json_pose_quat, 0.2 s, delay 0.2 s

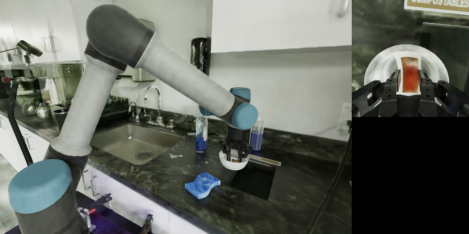R 564 -296 29, 1 0 -100, 6 -100 0, 30. Camera -109 -457 410, 79 54 -28, 56 -83 -1
{"arm": {"position": [0.564, -0.296, 0.029], "rotation": [0.001, 0.999, 0.032, 0.003], "gripper": 0.030}}

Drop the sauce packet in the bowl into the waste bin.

{"arm": {"position": [0.562, -0.295, 0.094], "rotation": [0.000, 0.999, 0.032, 0.003], "gripper": 0.000}}
